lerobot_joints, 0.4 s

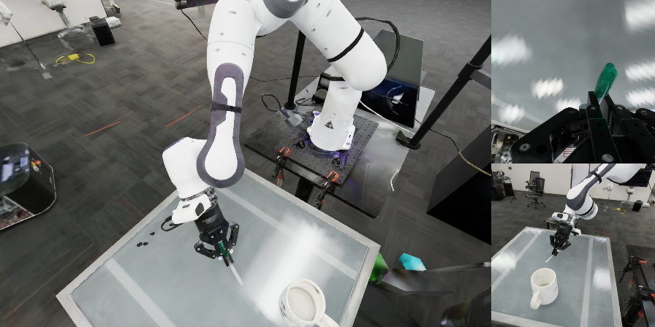R joints -56 53 46 -114 15 152 -108, 628 -11 44, 22 63 -75, -94 34 0, 11. Camera 756 150 686, -51 -40 -76, -61 79 0
{"j1.pos": -56.1, "j2.pos": 52.6, "j3.pos": 45.9, "j4.pos": -113.6, "j5.pos": 15.2, "j6.pos": 151.8, "j7.pos": -107.5, "grip.pos": 12}

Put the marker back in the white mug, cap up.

{"j1.pos": -56.6, "j2.pos": 50.6, "j3.pos": 46.4, "j4.pos": -115.1, "j5.pos": 15.5, "j6.pos": 152.1, "j7.pos": -106.4, "grip.pos": 1}
